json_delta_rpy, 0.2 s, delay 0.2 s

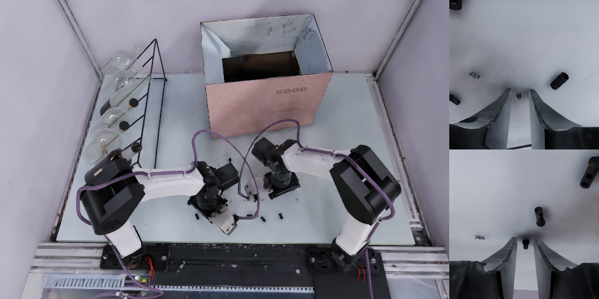R 234 -174 13, 4 -10 -99, 93 37 0, 20. L 169 117 13, 0 1 -100, -76 65 1, 19. Camera -183 9 954, 51 3 -86, 2 -100 -3

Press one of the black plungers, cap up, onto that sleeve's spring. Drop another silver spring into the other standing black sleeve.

{"right": {"grip": 0.02}, "left": {"position": {"x": -0.9, "y": 1.9, "z": 0.0}, "rotation": {"roll": 0.4, "pitch": 0.0, "yaw": -0.1}, "grip": 0.02}}
